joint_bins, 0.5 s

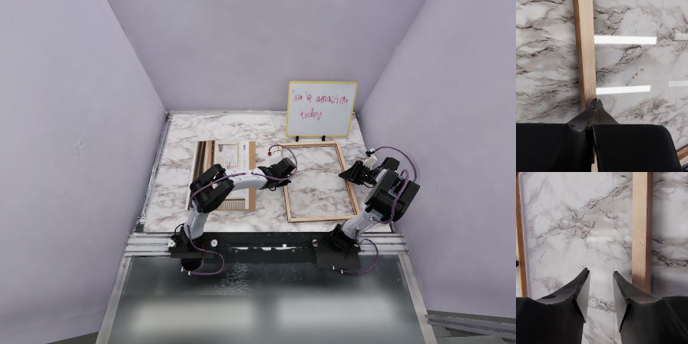R joints -38 96 47 -17 -51 -13, 315 -388 48, 68 45 -57, 3 -80 -60, 29. L joints -57 116 75 -10 -18 -62, 293 -103 39, 58 -34 -74, 4 -90 44, 0. Camera -187 38 959, 49 -1 -87, 0 -100 1

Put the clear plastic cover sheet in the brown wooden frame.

123 116 155 87 129 118 73 128 128 128 128 128 128 0
